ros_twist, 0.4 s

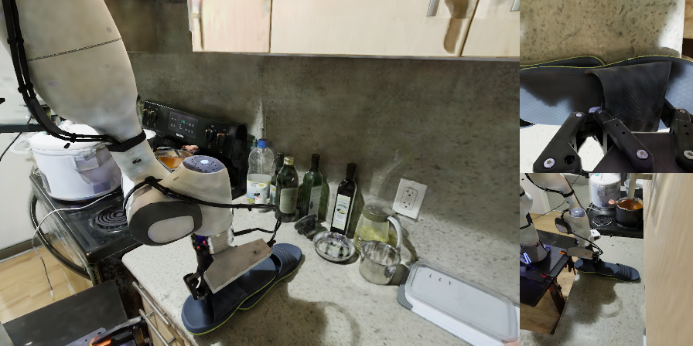R 381 26 66, 8 5 -100, -100 -5 -8, 63. Camera 178 -373 574, 57 72 -41, 79 -61 3

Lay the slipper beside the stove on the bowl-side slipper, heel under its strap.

twist: {linear: {x: 0.003, y: -0.004, z: 0.000}, angular: {x: 0.01, y: 0.00, z: 0.02}}
gripper: {position: 0.024}
